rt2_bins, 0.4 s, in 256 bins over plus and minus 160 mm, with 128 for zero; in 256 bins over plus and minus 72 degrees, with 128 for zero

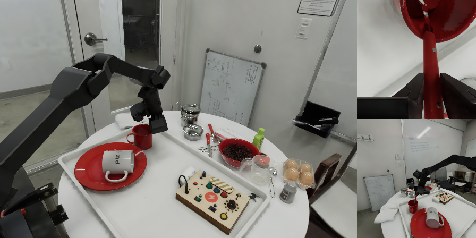R 567 207 135, 37 19 -91, 45 82 35, 12. Camera 73 -362 582, 64 59 -49, 70 -71 6

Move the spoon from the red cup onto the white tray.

0 125 107 172 134 129 119 255
